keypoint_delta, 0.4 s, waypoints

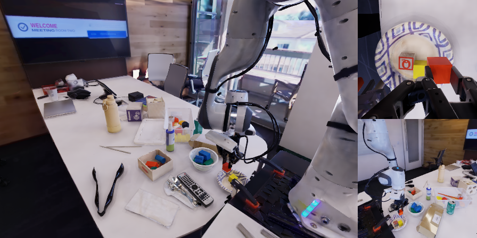R 233 545 614, 2 100 -5, -61 5 79, 29. Camera 657, 1 46 89, 100 -2 0

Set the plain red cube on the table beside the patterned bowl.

R580503547486502529521499484
